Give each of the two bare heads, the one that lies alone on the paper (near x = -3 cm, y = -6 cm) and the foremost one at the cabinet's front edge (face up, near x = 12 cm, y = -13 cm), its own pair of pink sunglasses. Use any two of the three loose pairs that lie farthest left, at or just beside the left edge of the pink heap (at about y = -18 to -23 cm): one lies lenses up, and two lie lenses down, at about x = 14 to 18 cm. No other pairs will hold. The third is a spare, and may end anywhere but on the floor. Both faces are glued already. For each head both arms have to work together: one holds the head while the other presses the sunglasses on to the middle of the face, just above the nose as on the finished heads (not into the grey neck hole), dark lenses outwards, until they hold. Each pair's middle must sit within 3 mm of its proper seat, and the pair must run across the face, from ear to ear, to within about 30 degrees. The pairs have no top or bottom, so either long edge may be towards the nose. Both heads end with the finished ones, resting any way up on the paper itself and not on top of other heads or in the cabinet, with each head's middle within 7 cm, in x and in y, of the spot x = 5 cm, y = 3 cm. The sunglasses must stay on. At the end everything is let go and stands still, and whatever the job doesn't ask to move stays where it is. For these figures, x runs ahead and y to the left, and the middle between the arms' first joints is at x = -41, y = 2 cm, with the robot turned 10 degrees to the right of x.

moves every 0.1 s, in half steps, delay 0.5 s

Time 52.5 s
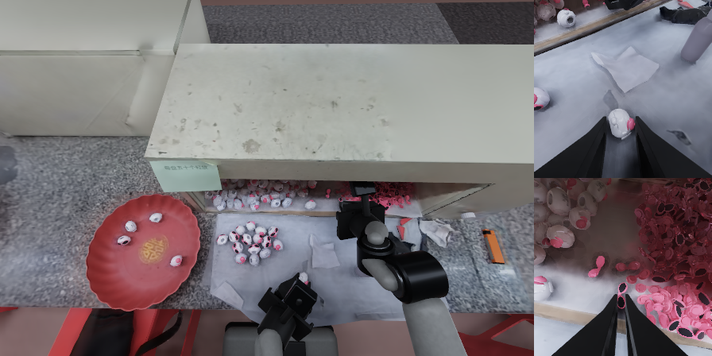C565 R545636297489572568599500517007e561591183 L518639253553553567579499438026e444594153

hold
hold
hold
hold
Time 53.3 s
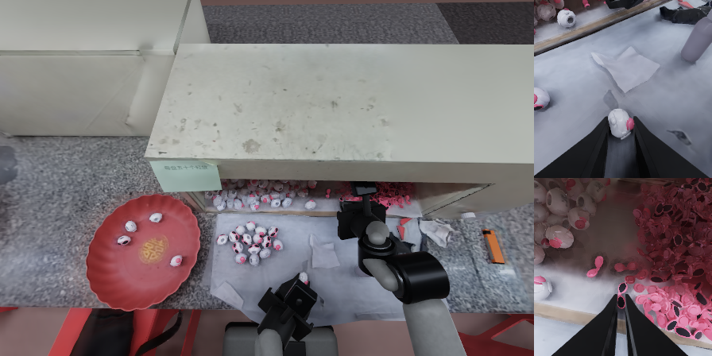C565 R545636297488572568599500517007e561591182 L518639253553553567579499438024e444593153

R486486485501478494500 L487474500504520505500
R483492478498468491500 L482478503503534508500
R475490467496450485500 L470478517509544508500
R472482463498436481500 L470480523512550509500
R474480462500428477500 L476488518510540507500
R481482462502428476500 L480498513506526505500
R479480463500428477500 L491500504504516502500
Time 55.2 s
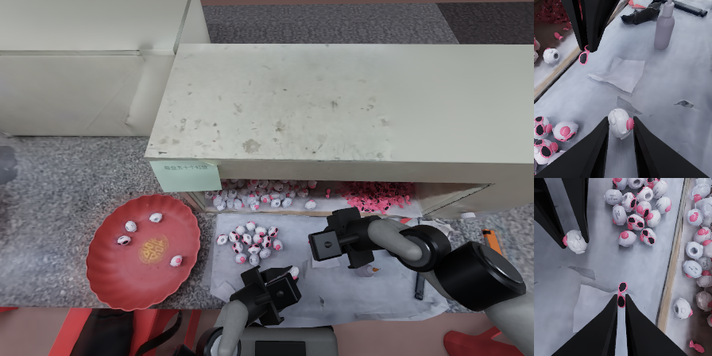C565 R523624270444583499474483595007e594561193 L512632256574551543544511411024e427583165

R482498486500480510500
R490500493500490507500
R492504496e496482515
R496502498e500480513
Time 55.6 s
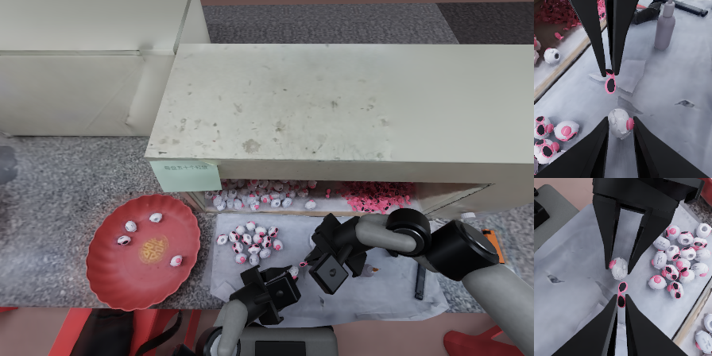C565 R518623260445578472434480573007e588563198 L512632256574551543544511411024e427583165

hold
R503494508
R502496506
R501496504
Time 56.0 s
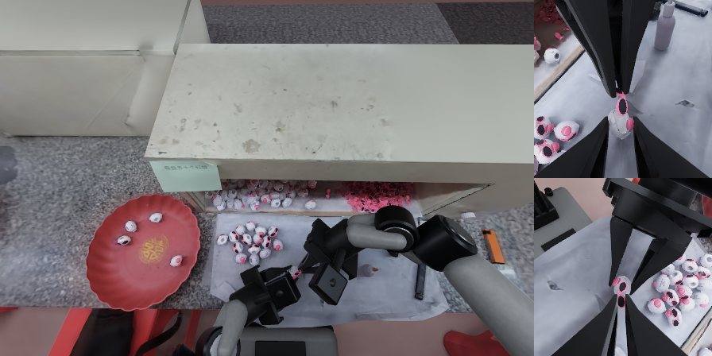C565 R515624257445576465426476563007e584564200 L512632256574551543544511411024e427583165

R502498503
hold
hold
hold
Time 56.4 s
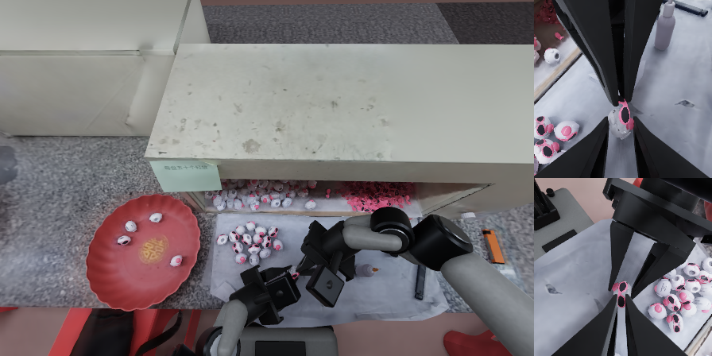C565 R514624256445576464426476562007e584562202 L512632256574551543544511411024e427583165

hold
R497504500
R496508501
R494512499
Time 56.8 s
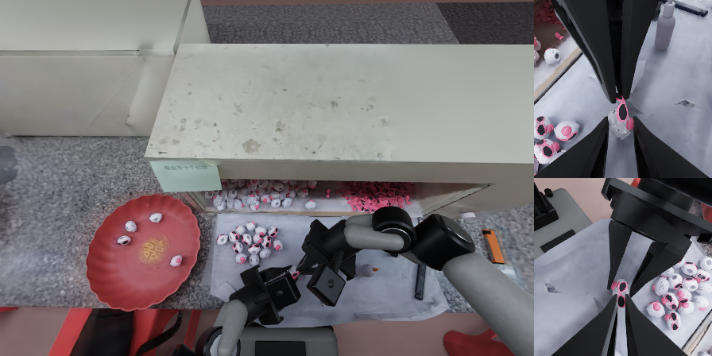C565 R514624257445575465426475563007e584562202 L512632256574551543544511411024e427583165

R493508500
R492508499e493490510
R494512499e493490510
R496510498
R494508499
R496512498
R498514497
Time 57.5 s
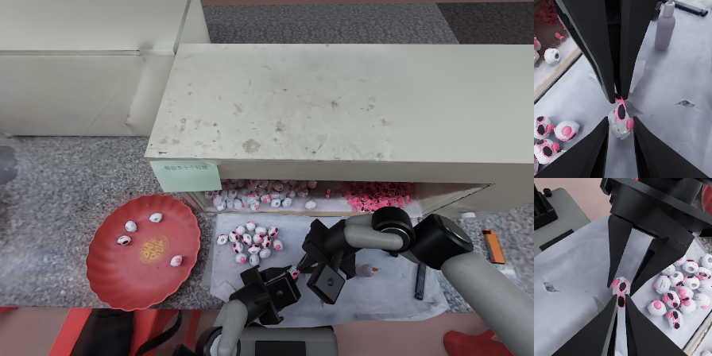C565 R514625257444575465427475564007e584562202 L512632256574551543544511411024e427583165

R500514497
R500514500
R502516499e490496507
R502518499e490496507
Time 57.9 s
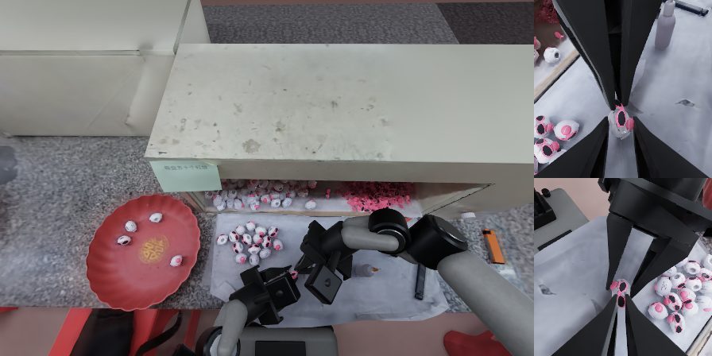C565 R513626257444575465427475563007e583561203 L511632256574552543544511411024e427583165

R502516499 L503498500
R501514502 L504496499
R501514502
R503516500
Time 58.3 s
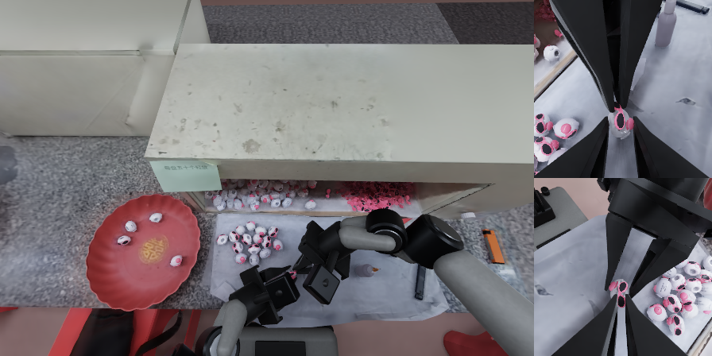C565 R512627257443575465427474563007e582561204 L511633256574552543544511411024e427583165

R503512500
R500500500500500500500
hold
hold
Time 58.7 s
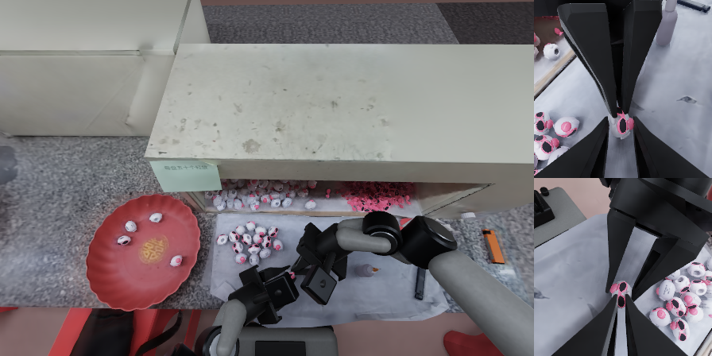C565 R512629257443574464426474563007e581561204 L511633256574552543544511411024e427583165

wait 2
R500496500
R502492499
R503492498499500498514
R502496496499500498505
R503490498 L499506498
R504480499 L497506500
R510466503 L478506501494492499500
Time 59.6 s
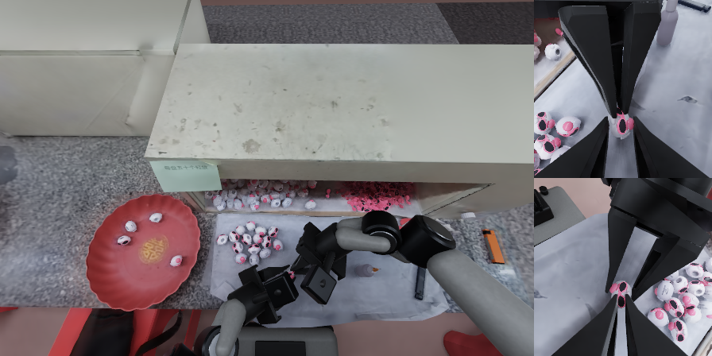C565 R511629257443574465426473562007e580562205 L510632256574552543544511411023e426583165

R516454505 L464504505492484496500
R519456506 L445512514490472493500
R521462504 L439524519484466489500
R514476499500498497504 L459536509487476492500
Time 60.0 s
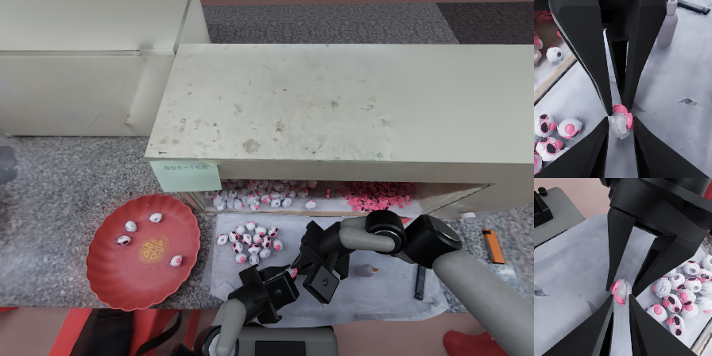C565 R512627257442574465427473563014e582560204 L511632256574552543544512411023e426583165

R509486498 L480542503495488496500
R502494496 L493536500
R500500493e498486507 L497526500
R500502493e497484510 L498510501500500500508
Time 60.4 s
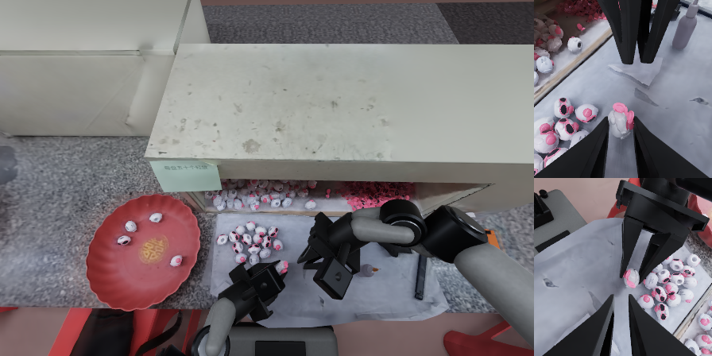C565 R515619259442574466428472563014e585557204 L504632259570550550556505417023e426583163

L497504500
L497502500498500501514
hold
L497504500
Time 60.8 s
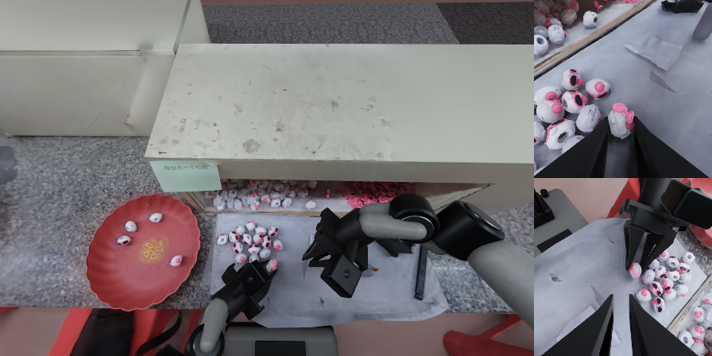C565 R517616260442575466427472563015e587554204 L500638260568550554562500422023e428585160

L497504500498500501496
L494486495500500500495
L488468491
L486458491
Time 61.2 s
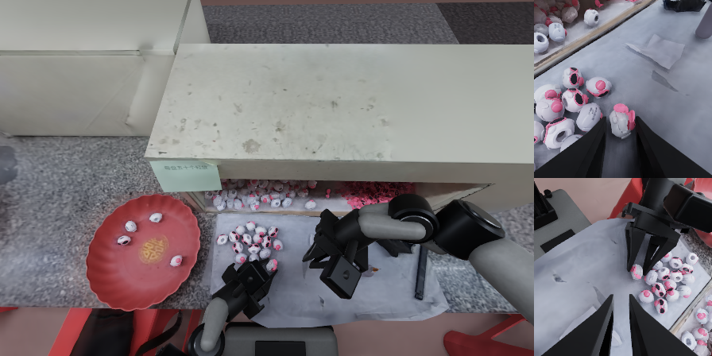C565 R517616260443575466427474563015e587552205 L500638260568550554562500422032e428585160

Re498488507 L487468490
Re498488507 L490488493
L493498498
L494504499
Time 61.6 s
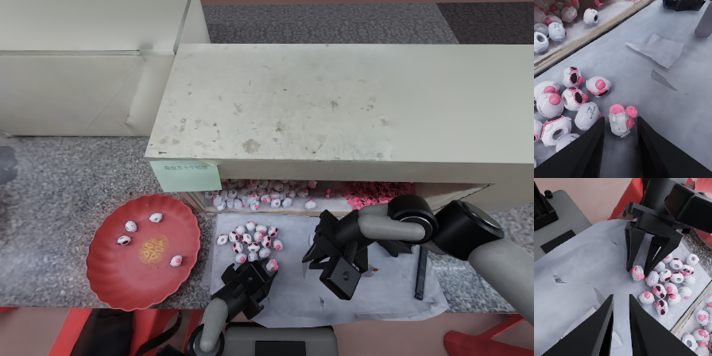C565 R517616259443575465427474563015e587552205 L500637260568550554562500422031e428585160

L496502498
L494502499
L496502501
hold
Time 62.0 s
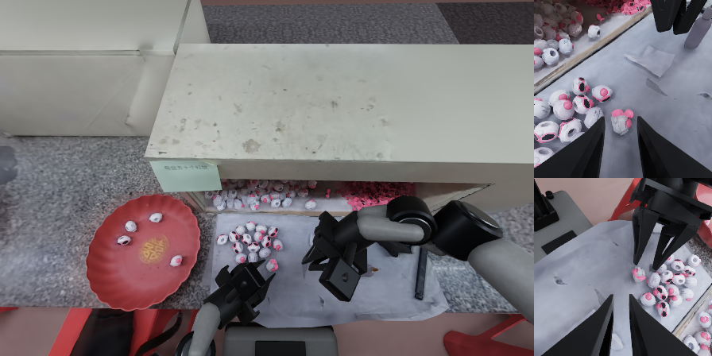C565 R517617259444575465426474563015e587551205 L498631258568550553562500421031e424582159

hold
hold
hold
R500492497493510500500
R501486494487522502500
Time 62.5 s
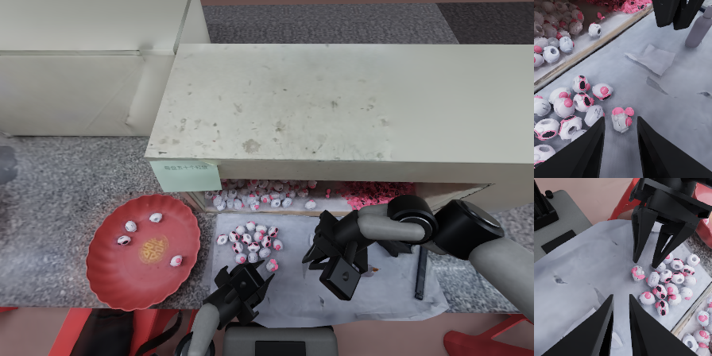C565 R517616259444575465427474563015e587551205 L498631258568550554562500422031e424582159

R506476491474540505500
R508468487463554508500
R511464484456560508500
R512462483452558509500
R512460483448554511500e543480457
R511460484445552514500e539484458
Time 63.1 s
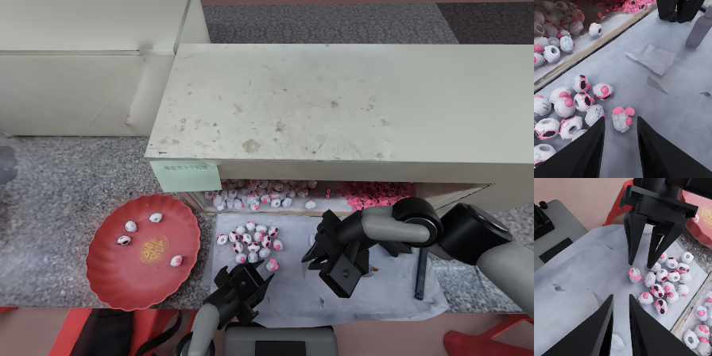C565 R516614259438571467435477573015e590549203 L498631258568550554562500422031e424582159

R508464481442550519500 L503494498503496510500e493492508
R510468480439548519500 L505486496504490519500e493492510
R507466480439542521500 L519484488511482537495
R506464478437538523500 L518486491517474555495
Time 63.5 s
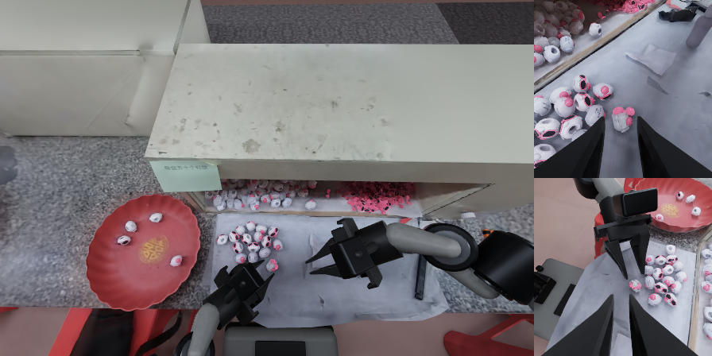C565 R516605257420556476472501596015e599543196 L498631258568550554562500422031e424582159

R506466478435534524500 L528486491516472561492
R506464478435530527500 L524486499515470564492
R506470481442524526500e513502478 L521482511513474553492
R504478482453518523500e510506480 L520492510507480542494
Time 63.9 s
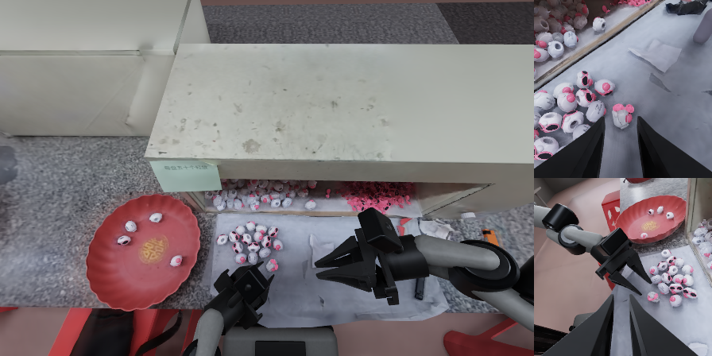C565 R517595255407535489504539592015e605539190 L497631257558557559567508426030e425582160

R502486486466512518500 L515492514506486531500e574526512
R502490489477506510500 L513498510503492520500e560522500
R500494490485502506500 L512504506500496507500
R499498488491500504500 L511512502498500504500
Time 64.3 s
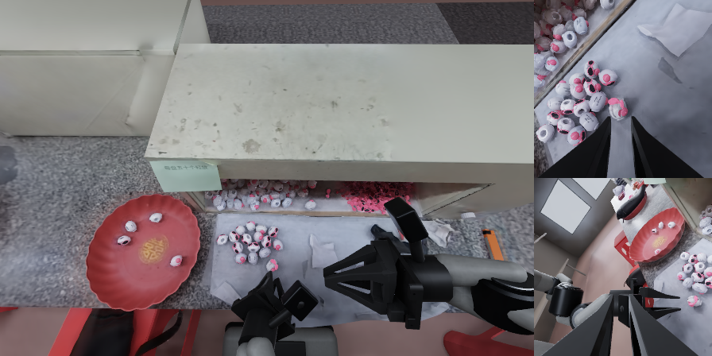C565 R518587252401515502512577563015e608536185 L501631254516568572569544443018e436588165

R498500491 L504506502
R497500492 L504500502e510504493
R497500492 L506496501e508504491
R497502492 L506500498
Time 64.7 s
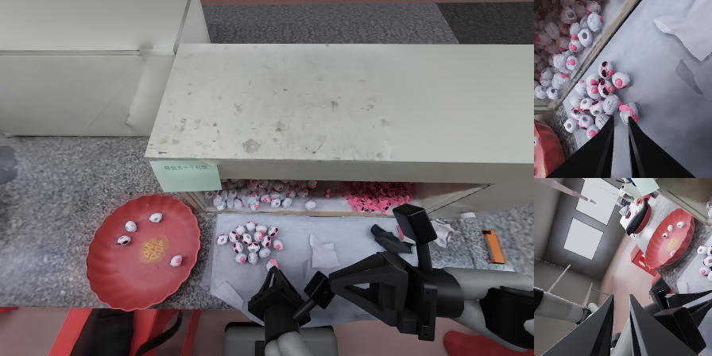C565 R519583251400504508507590544015e609536183 L502629257495566575564560452013e449593168

R498500494 L505502496
R499500496 L506500498
hold
hold
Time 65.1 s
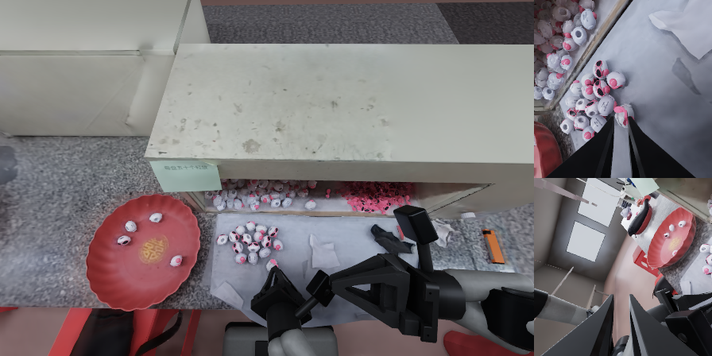C565 R519583251400503509507590542015e609536183 L502631257493567574562561451013e451593168

hold
hold
hold
hold
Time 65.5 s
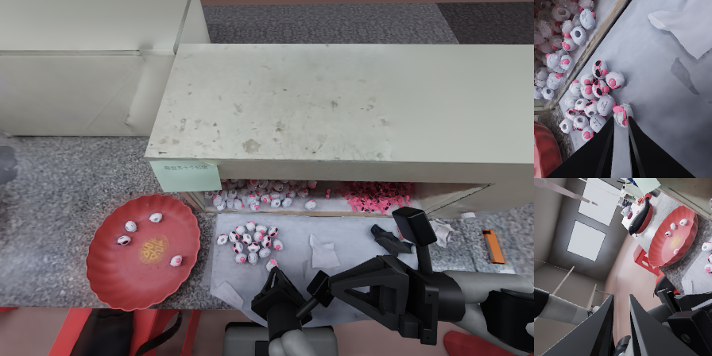C565 R519583250400503508506591542015e609536183 L503631257493567574563561451013e451593168

L498508504
L499514508
L498514511
L498510514e520508483
L497506512e521510479
L499506506
L498506501
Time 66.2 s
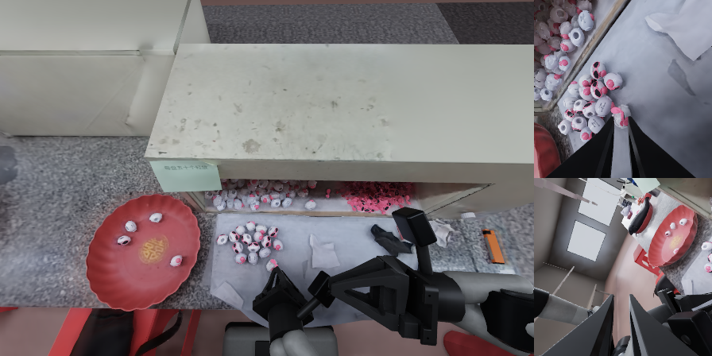C565 R519583250400503508506591541015e609536183 L503632257494567574562560450013e452594167

L496500505
L496500505
L496500505
L496500505
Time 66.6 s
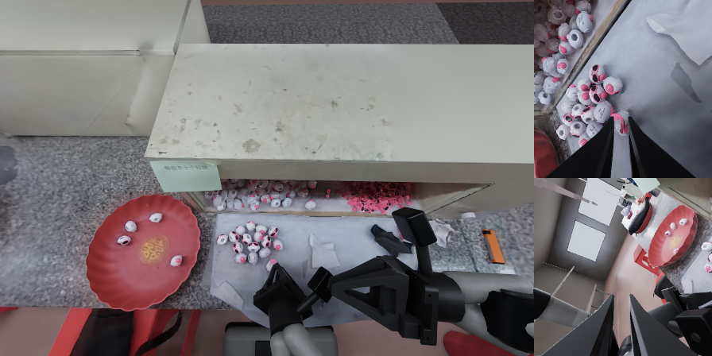C565 R519583250400503508506591541015e609536183 L504633259494567574562561450013e455595166

L497500502
hold
hold
L498502504
L498504507
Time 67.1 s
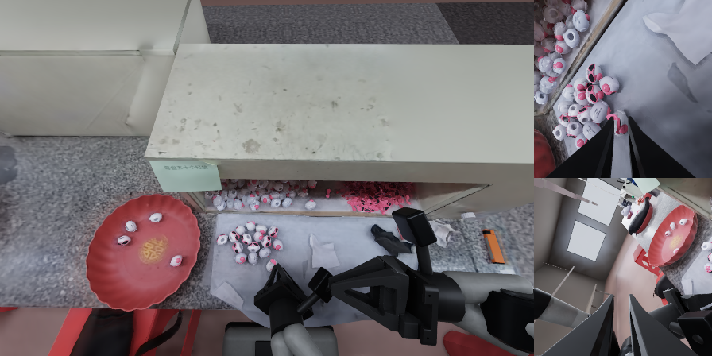C565 R519583250400503508506591541015e609536183 L504634259494567574562560450013e455595165

L498504504
L501502502e510504487
L501500502502500499495e514506485
L502500499502500499495
L500500497499500498495
L498496501500500500495
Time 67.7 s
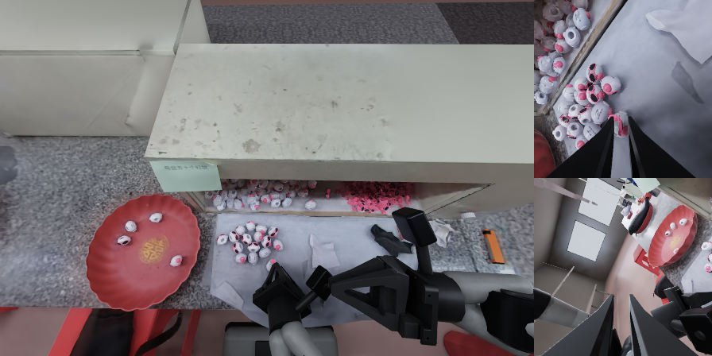C565 R519583250400503508506591541015e609536183 L503634259494567574562561451013e455595165

hold
hold
hold
L502492499500502497500
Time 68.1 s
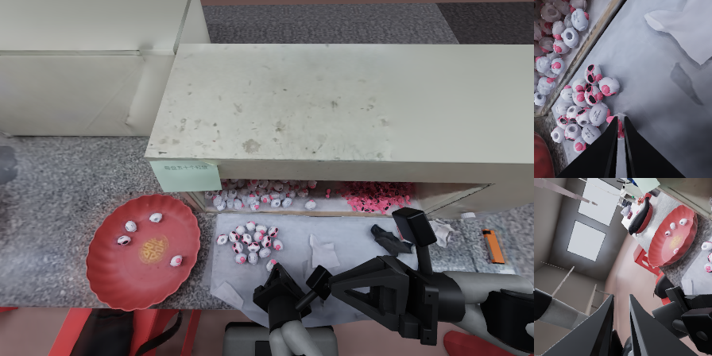C565 R519583250400503508506591541015e609536183 L503635260494567574563560450005e456596164

L500482497502502496506
L499470498505510486500
L496464498506516478500
L492458496508528461500
L490456493510538450500
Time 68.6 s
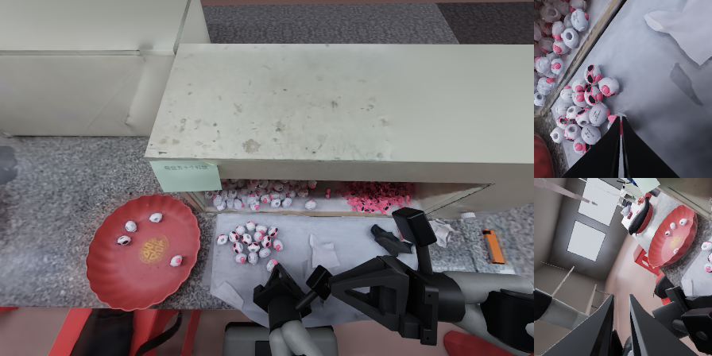C565 R519583250400503508506591541015e609536183 L503635260495567574563560450002e456595163

R493520510496496501500 L487456490510544447500
R486540518491494502500 L494460485508546444500
R469566536480482507500 L494458485504546442500
R458578547471470512500 L495456486504548442500
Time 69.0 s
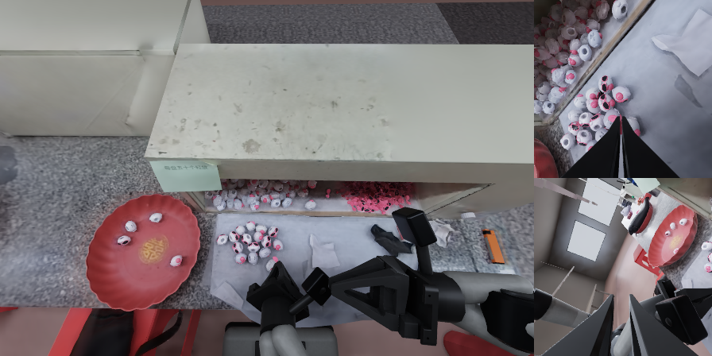C565 R519583250400503508506591541015e609537183 L504627261510563577566553447002e449594160

R449574556473470511500 L496462491504542452500e466482511
R440552553476472511500 L491476494499532463500e473486523
R447524545488482507500 L494480499501524474500
R451510532495490504500 L490478507504514482500
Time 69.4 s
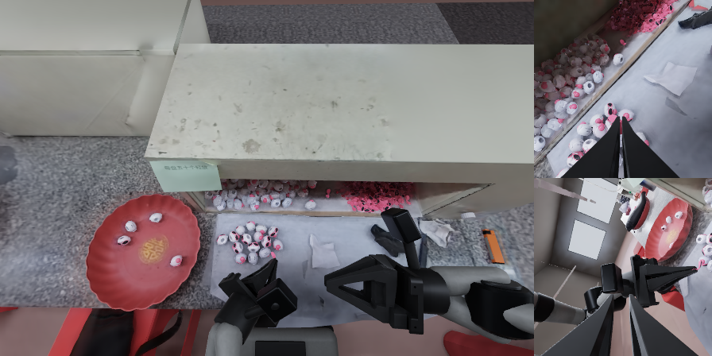C565 R518590252400504504505594535015e605542187 L501616261556544570564532430002e435590150

R464496515498494504500 L495486504502508489500
R479498508 L497488502501506492500
R488494504e494510499 L496490505
R496496505e499508498 L496494505
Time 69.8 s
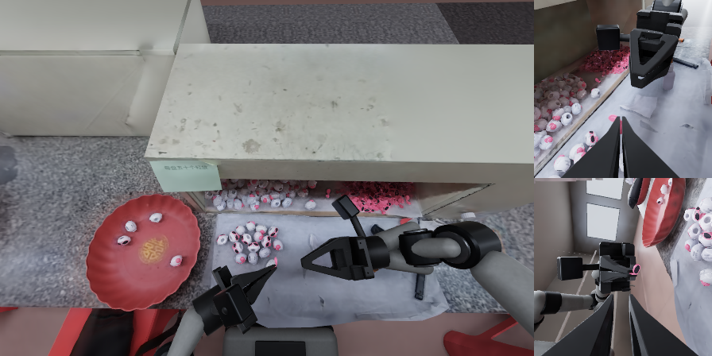C565 R512608260401499485497599515015e586555204 L501610258584521550548514414001e430587150

R497498502 L496496505
R496500501 L498496504
R496500501 L498496504
R496498501 L498496504
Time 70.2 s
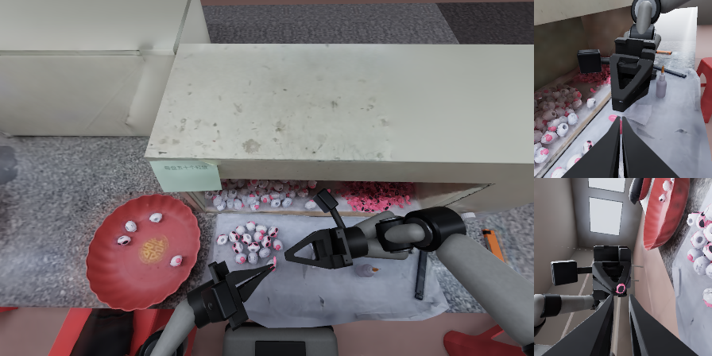C565 R506608263402497481495599513015e577556210 L500608258588515544543511410001e429587152

L497498502
hold
hold
hold
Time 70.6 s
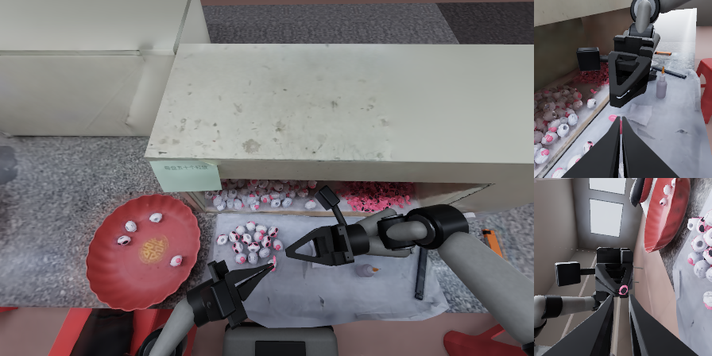C565 R506608264402497482495599514015e577556210 L500608258589514544543511410001e429587152

R494502495488510507500
R488502491475520514500
R486506485474520515500
R496512491479516508500
R496504498486510505500
R493498498491508504500
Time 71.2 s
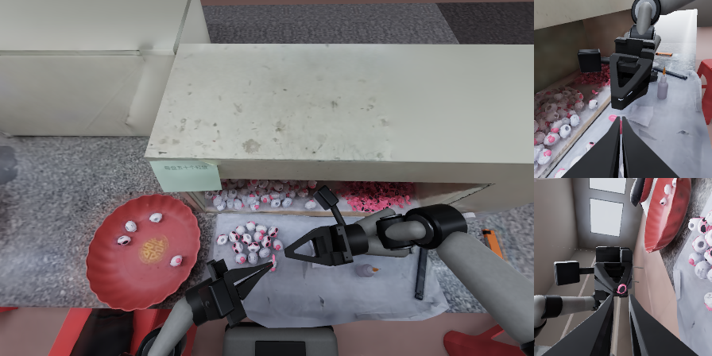C565 R506607264402496483494599513015e577557209 L500607259588513545543511411001e429587152

R494496499495506504500
R496498501
hold
R500500503
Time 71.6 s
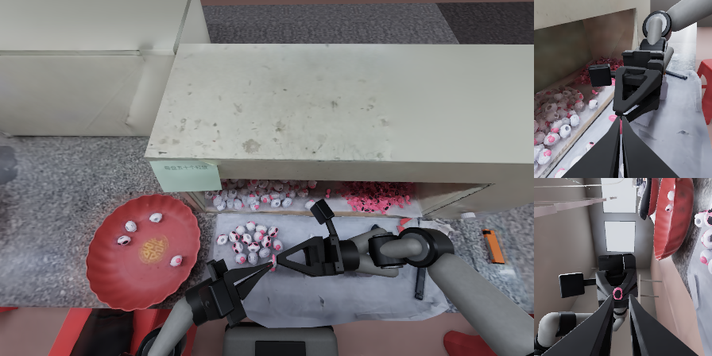C565 R502609261401486495486599498015e578563205 L500607259588513545543511411001e429587152

hold
hold
hold
hold
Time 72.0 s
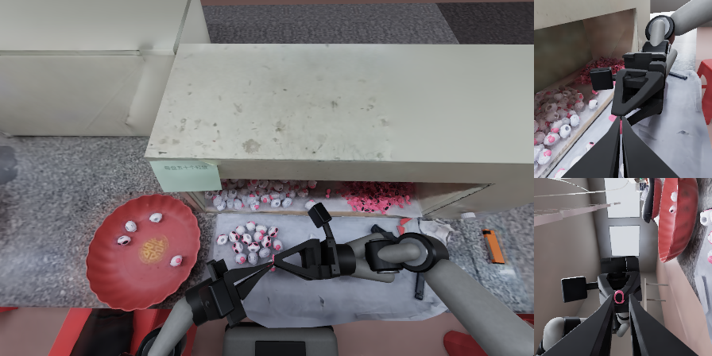C565 R501608261401484498484599495015e579565203 L500607259588513545543511411001e429587152

hold
hold
hold
hold
R498498504499500498506
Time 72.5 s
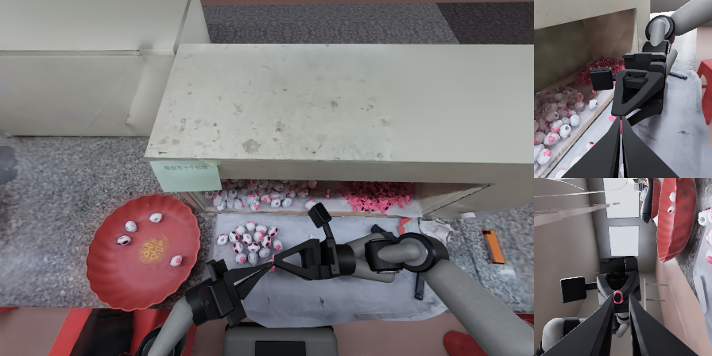C565 R500608261401485498485599495015e579565203 L500607259588513545543511411001e429587152

R498496507499500498506
R499498508
R498498504
hold
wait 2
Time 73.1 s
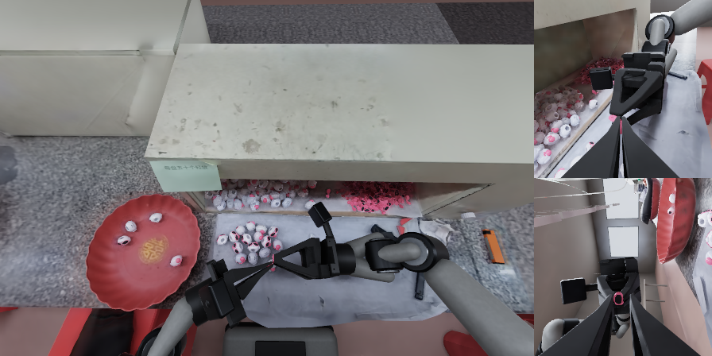C565 R500608261401485499485599495017e579565203 L500607259588513545543511411001e429587152

hold
R498498501
R498496501
R500498500500500500495
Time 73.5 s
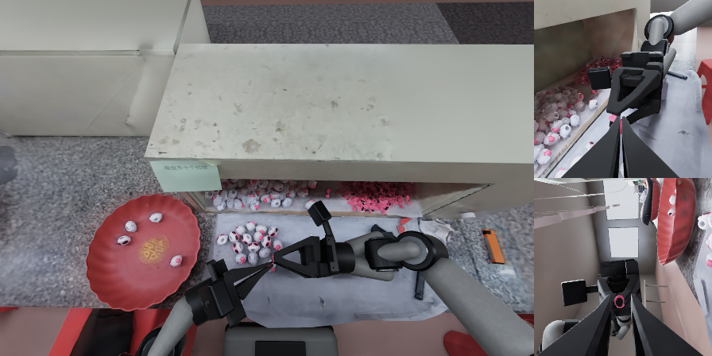C565 R500608262401485499485599495018e578565204 L500607259588513545543511411001e429587152

R500498500500500500495
R500500500500500500495
R500500500500500500493
R500500500500500500495
R500500500500500500495
R500500500500500500495
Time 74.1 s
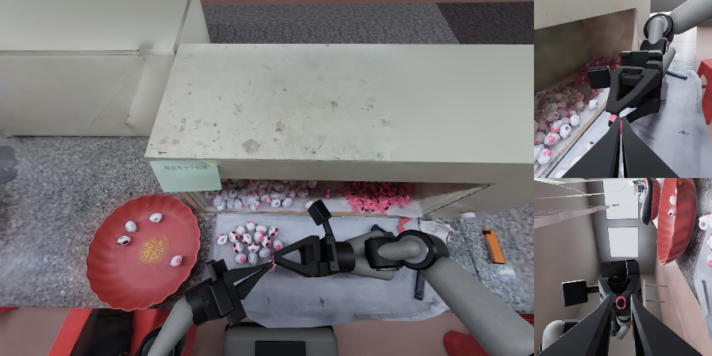C565 R500608262401485499485599495017e578564204 L500607259588513545543511411001e429587152

R500500500500500500495
R500500500500500500495
R500500500500500500495
R500500500500500500506 L500498500500500500517
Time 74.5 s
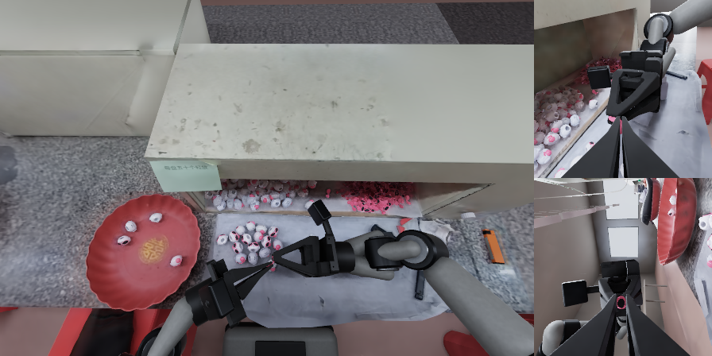C565 R500608262401485499485599495008e578564204 L500607259588513545543511411001e429587152

L502500499498500501517
R514500492496510495500 L483504490497498502511
R526502485493518490500 L464506482495496504500
R548514471491538474500 L465540477482488516500
R559532458490556460500 L476572475469480526500
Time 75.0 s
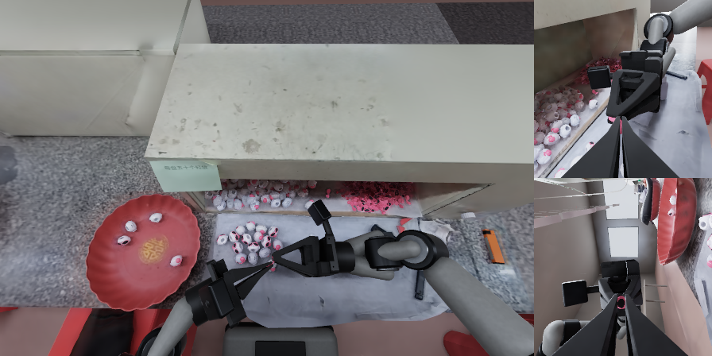C565 R500608262401485499485599495007e579564203 L500607259588513545543511411004e429587152

R565526450487564457500 L495590486466474531518
R572530453488566454500 L509596496466474531518e498498521
R571522454485564456500e562448413 L522580503473480523510e505504534
R569520452480562457500e540460430 L514556519486486521500
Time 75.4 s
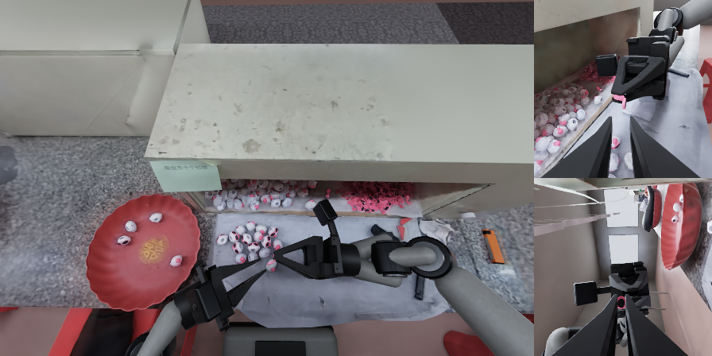C565 R502604262401489509488599496007e586563198 L495608258587517547546510412017e428586150

R562520453475554467500 L507542522492490513500
R553516455471544475500 L512530513496494505500
R541510471476530485500 L508520511
R523506477482518493500 L508514507
